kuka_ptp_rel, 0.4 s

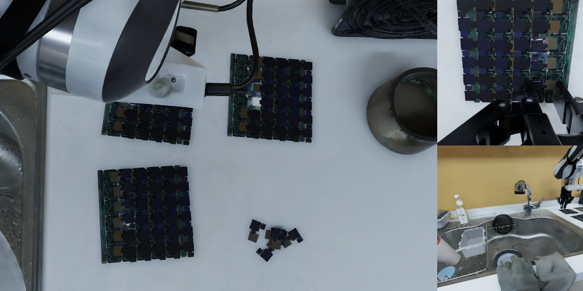R joints -8 44 -10 -75 8 119 -13, 712 -198 28, -1 0 -100, 12 99 0, 22. Camera 453 -208 699, 23 -13 -97, -3 -99 12

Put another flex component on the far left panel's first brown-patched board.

PTP_REL {A1 -0.03, A2 0.21, A3 0.02, A4 -0.14, A5 0.04, A6 0.35, A7 -0.06}
GRIP(1.3)
